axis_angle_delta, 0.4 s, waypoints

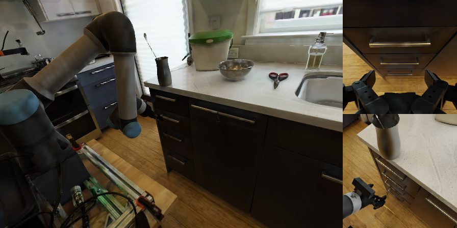R 551 60 -170, 61 0 -79, 0 -100 0, 85. Camera -5 -643 367, 60 62 -51, 65 -74 -14

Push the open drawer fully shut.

done
